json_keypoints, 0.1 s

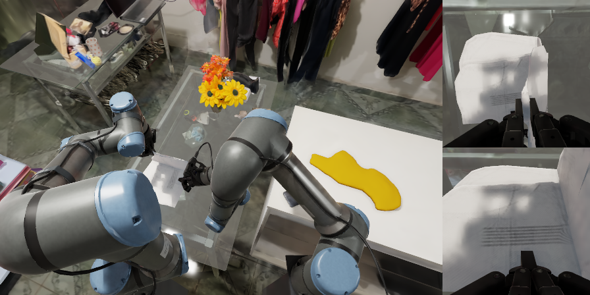R 413 194 18, 22 73 -64, 96 -29 0, 0. L 453 293 194, 7 -2 -100, 96 -28 7, 9. Camera -95 -11 1031, 56 2 -83, 1 -100 -2
{"right": {"points": [386.4, 106.1, 95.1, 403.5, 196.8, 17.9, 422.7, 191.0, 17.9]}, "left": {"points": [445.0, 295.8, 314.2, 467.2, 289.2, 195.5, 439.4, 297.3, 193.4]}}

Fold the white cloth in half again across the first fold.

{"right": {"points": [379.6, 86.3, 117.6, 396.4, 173.8, 36.6, 415.5, 167.7, 36.5]}, "left": {"points": [384.1, 314.7, 285.0, 404.8, 308.6, 166.5, 385.7, 314.1, 164.5]}}
